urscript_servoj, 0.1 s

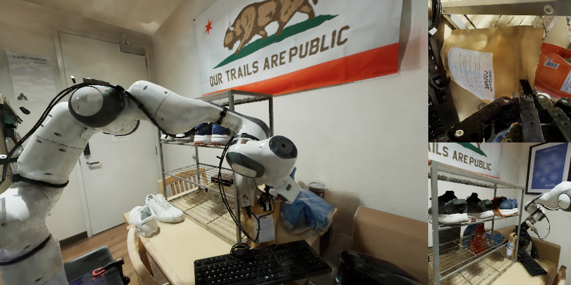R joints -17 32 -24 -94 62 111 -27, 639 -290 204, 46 50 -73, 49 54 68, 3. Camera 86 -651 527, 67 73 -12, 73 -68 -7
servoj([-0.2975, 0.5516, -0.4273, -1.6458, 1.0741, 1.9344, -0.4735])
rq_move(247)

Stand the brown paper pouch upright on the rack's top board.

servoj([-0.2979, 0.5566, -0.4284, -1.6399, 1.0725, 1.9365, -0.4725])
rq_move(255)
